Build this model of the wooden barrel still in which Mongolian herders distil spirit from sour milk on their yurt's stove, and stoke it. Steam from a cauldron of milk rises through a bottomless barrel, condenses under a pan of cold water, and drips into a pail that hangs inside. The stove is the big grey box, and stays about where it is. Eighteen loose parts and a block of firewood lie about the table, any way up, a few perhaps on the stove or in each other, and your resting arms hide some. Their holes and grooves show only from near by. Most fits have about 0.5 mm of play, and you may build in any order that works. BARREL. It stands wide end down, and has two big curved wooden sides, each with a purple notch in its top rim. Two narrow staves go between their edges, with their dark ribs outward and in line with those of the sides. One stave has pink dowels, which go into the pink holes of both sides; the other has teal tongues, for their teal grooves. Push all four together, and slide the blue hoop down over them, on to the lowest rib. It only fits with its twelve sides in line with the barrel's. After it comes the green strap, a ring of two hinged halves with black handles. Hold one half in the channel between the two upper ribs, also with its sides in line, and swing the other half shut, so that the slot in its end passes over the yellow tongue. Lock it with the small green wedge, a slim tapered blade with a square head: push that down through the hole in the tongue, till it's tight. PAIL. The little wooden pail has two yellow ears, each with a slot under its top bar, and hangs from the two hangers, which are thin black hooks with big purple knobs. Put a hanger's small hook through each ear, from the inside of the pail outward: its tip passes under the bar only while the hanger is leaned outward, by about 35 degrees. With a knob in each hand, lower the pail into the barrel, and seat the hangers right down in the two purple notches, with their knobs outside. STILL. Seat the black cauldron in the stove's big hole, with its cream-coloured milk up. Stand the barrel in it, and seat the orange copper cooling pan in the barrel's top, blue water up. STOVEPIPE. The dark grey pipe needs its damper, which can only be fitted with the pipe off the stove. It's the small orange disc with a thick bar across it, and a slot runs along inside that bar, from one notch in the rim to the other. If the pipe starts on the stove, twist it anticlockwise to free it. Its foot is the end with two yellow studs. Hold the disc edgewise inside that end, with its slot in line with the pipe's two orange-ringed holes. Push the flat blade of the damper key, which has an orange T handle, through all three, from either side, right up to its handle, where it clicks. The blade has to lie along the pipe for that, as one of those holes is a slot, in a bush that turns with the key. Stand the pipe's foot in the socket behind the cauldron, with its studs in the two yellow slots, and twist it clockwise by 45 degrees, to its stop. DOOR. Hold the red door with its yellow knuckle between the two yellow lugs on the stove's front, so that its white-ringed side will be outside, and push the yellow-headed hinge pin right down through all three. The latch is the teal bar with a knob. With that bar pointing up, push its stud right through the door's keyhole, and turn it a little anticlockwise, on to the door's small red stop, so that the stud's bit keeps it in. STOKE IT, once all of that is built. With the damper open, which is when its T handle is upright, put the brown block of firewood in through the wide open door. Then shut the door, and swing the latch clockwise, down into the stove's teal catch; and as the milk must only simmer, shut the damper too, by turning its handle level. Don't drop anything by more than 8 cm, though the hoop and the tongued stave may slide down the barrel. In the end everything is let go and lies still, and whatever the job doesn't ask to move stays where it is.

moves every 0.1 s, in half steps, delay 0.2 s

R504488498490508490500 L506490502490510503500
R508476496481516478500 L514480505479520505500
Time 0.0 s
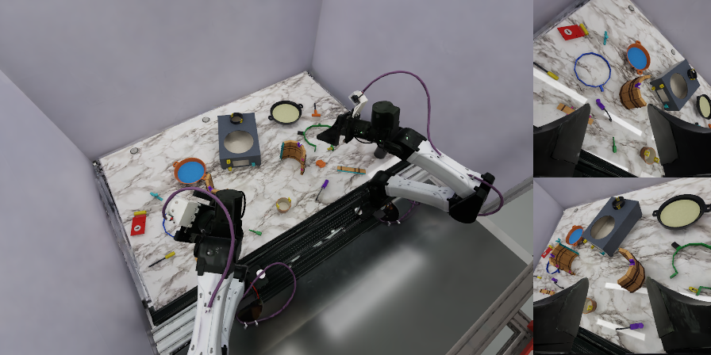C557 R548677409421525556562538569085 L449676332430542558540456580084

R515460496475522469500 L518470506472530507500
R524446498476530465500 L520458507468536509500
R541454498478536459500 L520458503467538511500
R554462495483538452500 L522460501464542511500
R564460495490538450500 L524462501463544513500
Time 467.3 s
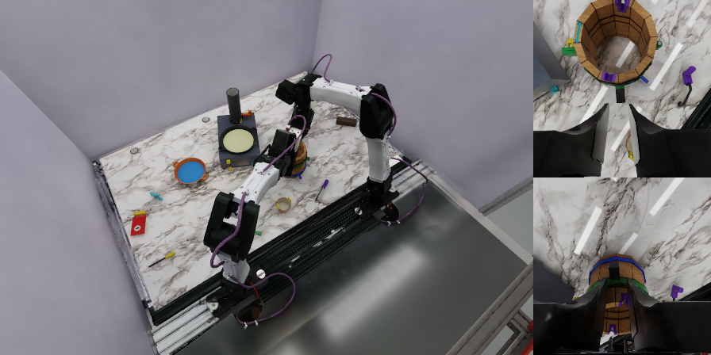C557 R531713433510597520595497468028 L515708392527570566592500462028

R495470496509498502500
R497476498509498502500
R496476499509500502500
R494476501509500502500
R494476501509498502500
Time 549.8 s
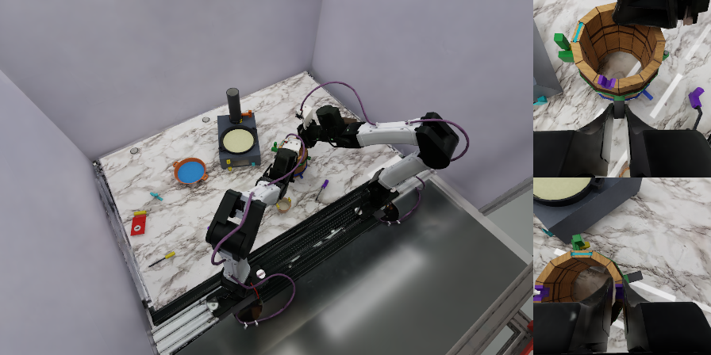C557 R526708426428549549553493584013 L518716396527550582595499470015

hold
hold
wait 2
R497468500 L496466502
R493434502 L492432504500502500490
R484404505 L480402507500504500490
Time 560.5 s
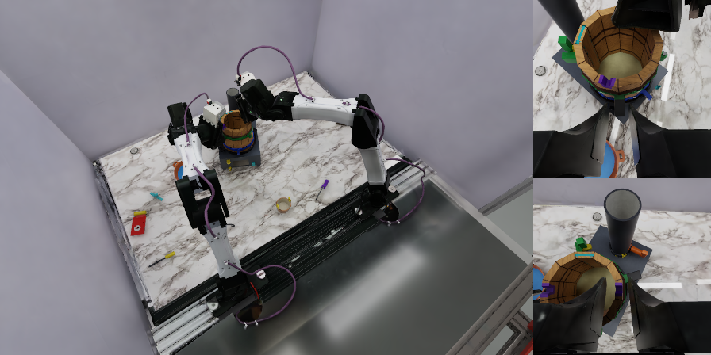C557 R477684440451547573581495558032 L457694415555550567577501436028

R522506474498500493500 L490474473501504496500
R521512475496500492500 L493474475502504494500
R519512474496498492500 L494474478502504494500
R519510474496498492500 L491472478502504494500
R519508474498498493500 L493474480501504496500
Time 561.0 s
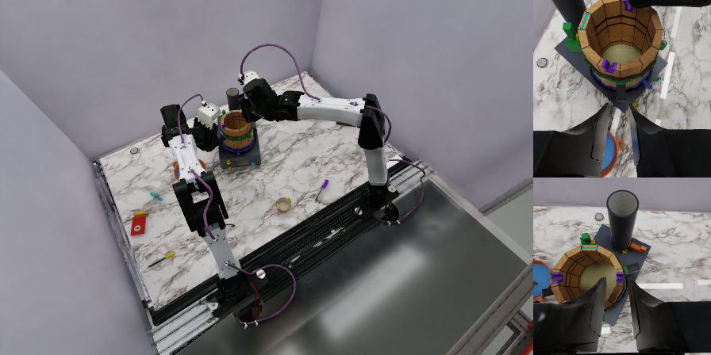C557 R479680436450546573581496558032 L453692412554551567577500437028

R515506479498498493500 L496474485502504497500
R513510482498498493500 L500472490505504496500
R511514486498498493500 L500472493505504496500
R510514487498498493500 L501472496505504496500
R510514487498498493500 L499474494505504496500
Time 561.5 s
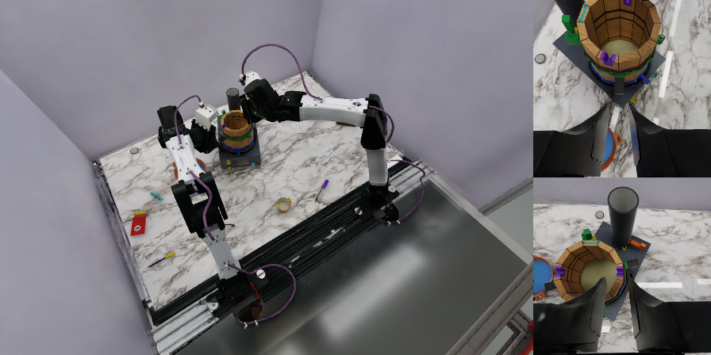C557 R481679434450547573581496558032 L452692409555552566577499437028

R510514487498500493500 L498474496505502496500
R510512487498500493500 L500478497505502496500
R508508493 L501484498
R505504496 L503490500
R504502501 L502496501
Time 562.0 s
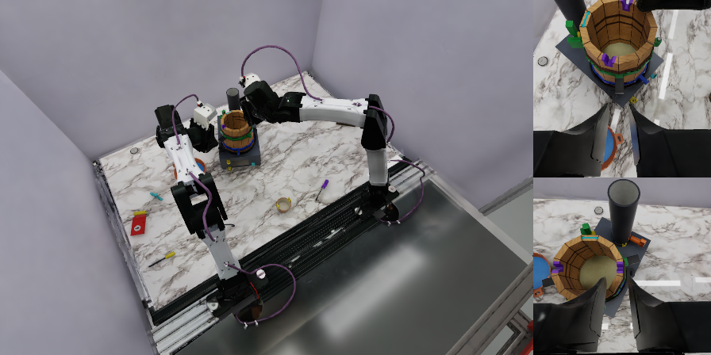C557 R481681433451549572581494559032 L452690409556550566577499436028

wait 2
L500504500
L500504500
L499504502
L500504500
L500504500
L500504500
L498504499
R513480472496488492540 L500504500
R525460443492476484540 L500504500
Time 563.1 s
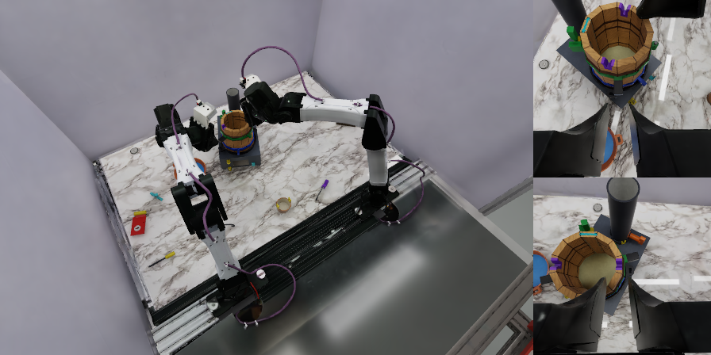C557 R482681433452549572581494558032 L452688409557549566576499435028

R535452419487466478537
R534446401483460475510 L500504500
R525460419487464480506 L500504500
R528480419486464475500
R532498417483460470500
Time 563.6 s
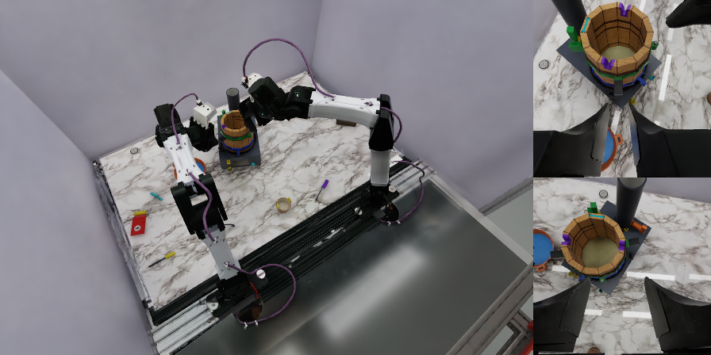C557 R487675423449556565574491567079 L452688409557549566576499435028

R524500428485466474500
R528494419485462474500 L497504500
R533492412485460474500 L498504499
R528488426487466478500
R531486418484464478500
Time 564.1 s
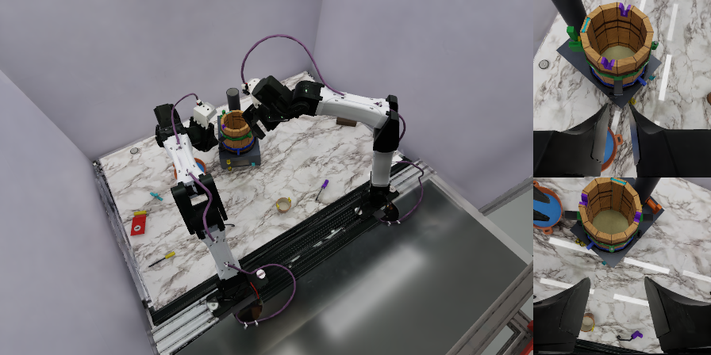C557 R493674411448568552561487578080 L452688409557549566576499435028

R536486415483462475500
R532492427485468479500
R534494418483464475500
R537498413483464472500
R530496425485468476500
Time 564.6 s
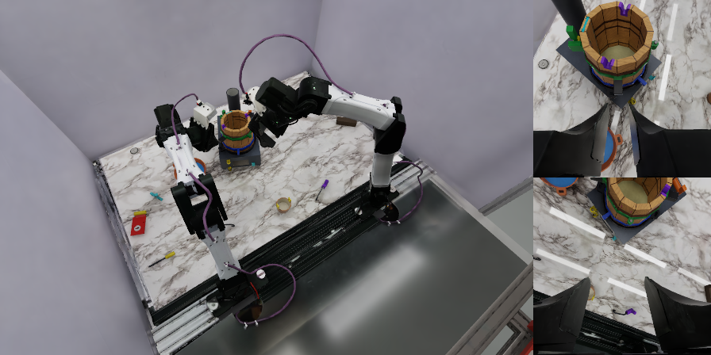C557 R498671398449578538545487588080 L452689409557549566576499435028

R534510418483466472500
R536528415481464466500
R530530425484468468500
R528542419484466468500
R531554418482466467500
